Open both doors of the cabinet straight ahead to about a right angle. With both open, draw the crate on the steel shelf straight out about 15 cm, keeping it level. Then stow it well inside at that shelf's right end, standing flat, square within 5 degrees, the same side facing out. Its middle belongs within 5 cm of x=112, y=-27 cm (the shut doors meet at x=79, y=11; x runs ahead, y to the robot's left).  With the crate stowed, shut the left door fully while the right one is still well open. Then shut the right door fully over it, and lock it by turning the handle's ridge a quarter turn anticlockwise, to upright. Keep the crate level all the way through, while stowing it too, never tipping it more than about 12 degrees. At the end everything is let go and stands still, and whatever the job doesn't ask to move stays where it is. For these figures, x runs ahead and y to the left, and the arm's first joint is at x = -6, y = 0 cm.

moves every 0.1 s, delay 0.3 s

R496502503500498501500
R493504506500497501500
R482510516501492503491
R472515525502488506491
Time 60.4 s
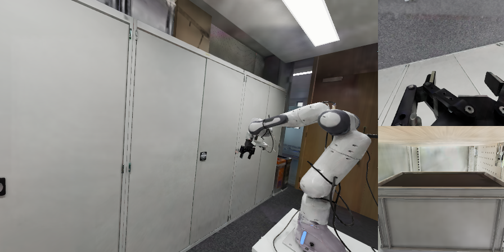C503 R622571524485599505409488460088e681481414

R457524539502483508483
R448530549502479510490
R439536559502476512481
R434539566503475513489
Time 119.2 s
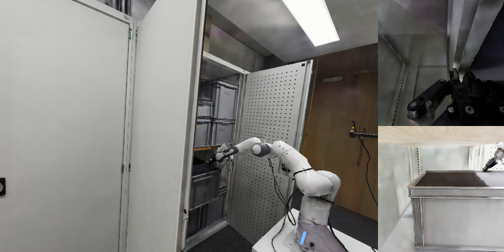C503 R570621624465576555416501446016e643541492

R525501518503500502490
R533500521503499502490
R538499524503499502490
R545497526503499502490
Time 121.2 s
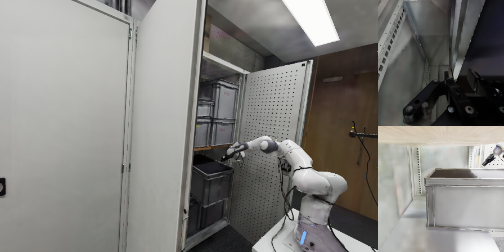C503 R608615638468575558414503449034e662537496

R501516500
R500500500500500500500
hold
hold
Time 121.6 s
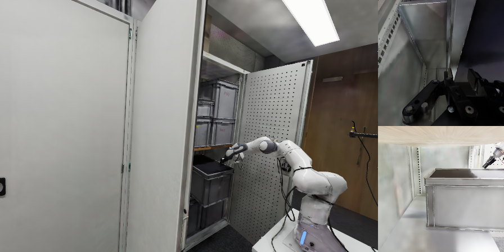C503 R606620636468576556414502449034e661538497

hold
R501499500500500500477
R501498500500500501477
R503496500
R504495499501500501510
R506494499501500502538
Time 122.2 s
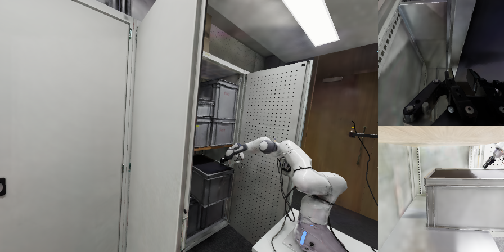C503 R606620636468576557414502449026e661538497

R508493500501500502539
R511498501501500502531
R514503503502500501522
R509507504502499501513
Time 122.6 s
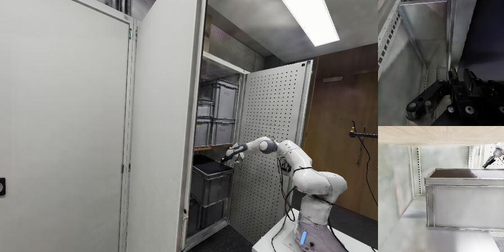C503 R606620636467576557414501450024e661538497

R503510505
R498510506503498501500
R496508508503498501500
R496503509504498501500
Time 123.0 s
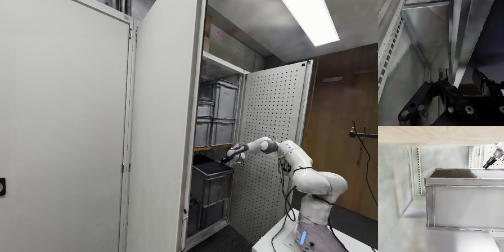C503 R610622636468576556413500451050e663538497

R497502509503498501500
R498502508503498500500
R498502507503498500500
R499502507503498500500
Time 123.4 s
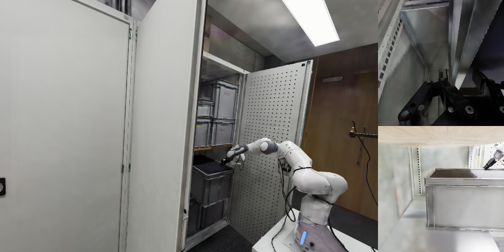C503 R609624636468576556413499451050e663540497

R499502507503498500500
R499502506
R500502505
R500503503
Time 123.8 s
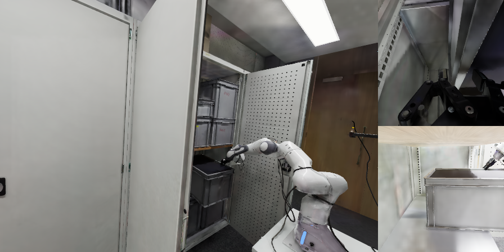C503 R609624637467576557413499451050e663541498

R501503501
R501503500
R502503499
R502503499
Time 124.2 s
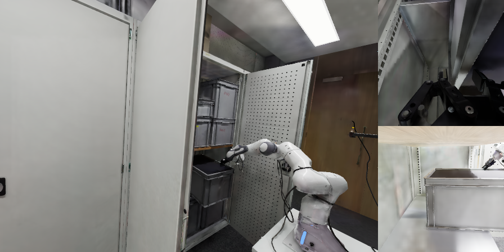C503 R609624638467574558414500450050e663542498

R502503499
R502503499
R502503499
R502503499
R502503499
